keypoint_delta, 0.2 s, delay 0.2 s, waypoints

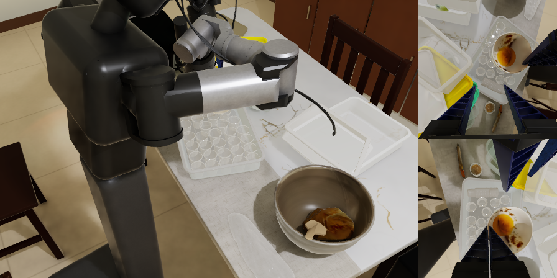R -21 797 1005, 1 93 37, 95 -12 28, 5. L 12 780 1115, 22 90 -37, -69 -12 -71, 67. Camera 978, 0 70 72, 100 1 0

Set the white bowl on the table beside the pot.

R529494469509499503501500499 L500500499497500498503501505
